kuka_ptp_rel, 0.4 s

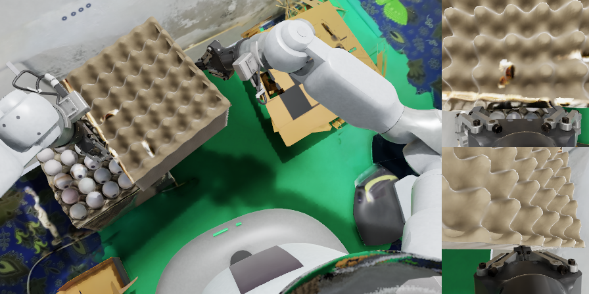R joints -21 52 -10 96 -24 -7 -58, 585 -54 385, 45 56 -69, 71 23 66, 0. L joints 121 40 -71 -102 -61 42 29, 496 222 385, 20 -13 -97, -94 -31 -15, 97. Camera 135 46 1245, 26 -10 -96, -36 -93 0

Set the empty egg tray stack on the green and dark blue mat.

R: PTP_REL {A1 -1.26, A2 -3.85, A3 2.59, A4 -1.11, A5 2.20, A6 3.29, A7 0.54}
L: PTP_REL {A1 0.15, A2 8.47, A3 1.36, A4 3.25, A5 -7.22, A6 -2.54, A7 -2.67}
